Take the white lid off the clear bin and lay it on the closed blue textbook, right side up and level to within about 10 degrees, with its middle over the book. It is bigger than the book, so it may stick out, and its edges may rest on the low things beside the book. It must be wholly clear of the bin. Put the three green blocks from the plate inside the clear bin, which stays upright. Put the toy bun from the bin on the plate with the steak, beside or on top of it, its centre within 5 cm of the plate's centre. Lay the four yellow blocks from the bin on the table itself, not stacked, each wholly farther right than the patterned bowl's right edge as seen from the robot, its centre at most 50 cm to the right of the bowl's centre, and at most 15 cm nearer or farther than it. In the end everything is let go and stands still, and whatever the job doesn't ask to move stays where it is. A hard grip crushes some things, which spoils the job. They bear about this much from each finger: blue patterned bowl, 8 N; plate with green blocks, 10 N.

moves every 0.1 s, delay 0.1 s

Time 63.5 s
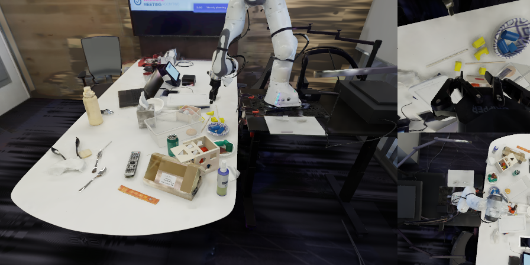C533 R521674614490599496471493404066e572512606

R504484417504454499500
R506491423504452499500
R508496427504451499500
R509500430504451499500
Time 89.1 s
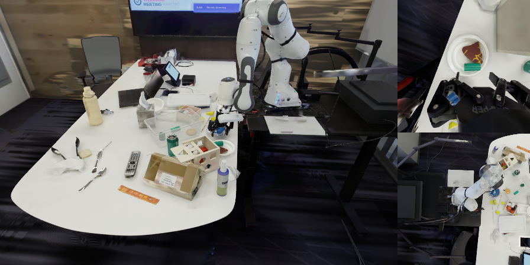C533 R528690532492600498405492469086e571527547

R498506498
R496512497500499500500
R495518497
R494522497500498500500
R494523498
R494523498
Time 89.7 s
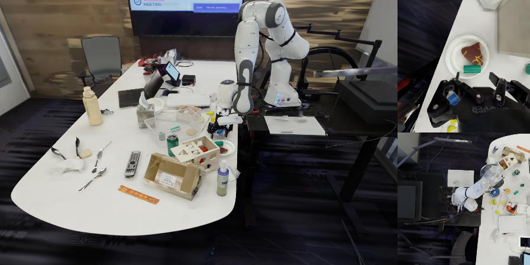C533 R527694531492600498405492469086e568530546

R495520498
R496518498
R498515499
R501512501
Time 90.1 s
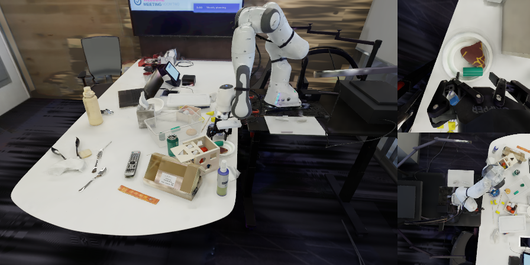C533 R526700531492600498405492469086e565535546

R501508501
R500505501
R499502500
hold
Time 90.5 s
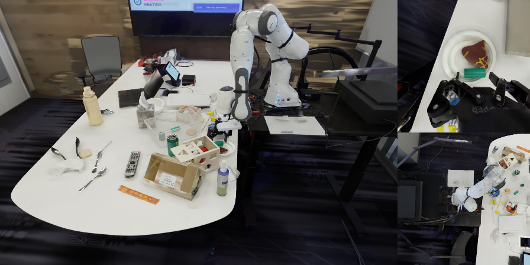C533 R527702532492600498405492469086e563538546

hold
hold
R499500499500498500460
R500500500500499500460
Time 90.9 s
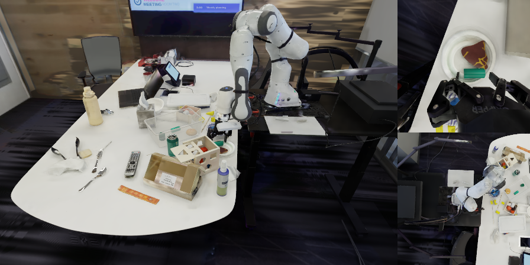C533 R527702531492600498406492468085e562538546

R500500500500500500460
R501500501500500500460
R501500500501501500460
R501500501501501500460
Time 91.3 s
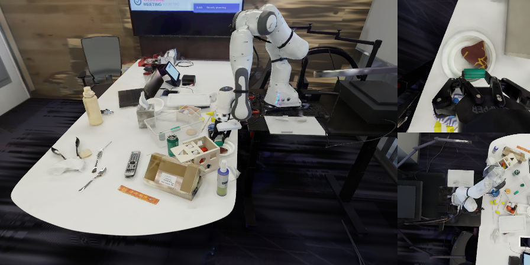C533 R526702531492600497406492467060e562538547

R501500501501501500460
R503493502501501500460
R504486503
R506471503
